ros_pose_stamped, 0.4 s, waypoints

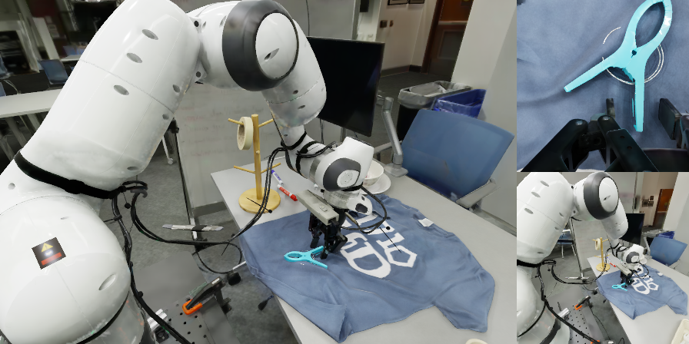R 530 100 18, -31 3 -95, 11 99 0, 47. Camera 89 -321 637, 44 75 -50, 84 -53 -5
pose: {position: {x: 0.5301, y: 0.1004, z: 0.0176}, orientation: {x: -0.057, y: -0.986, z: -0.008, w: 0.158}}
gripper: {position: 0.0467}

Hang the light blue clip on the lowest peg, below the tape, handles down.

pose: {position: {x: 0.5302, y: 0.1001, z: 0.0206}, orientation: {x: -0.052, y: -0.986, z: -0.010, w: 0.157}}
gripper: {position: 0.0466}
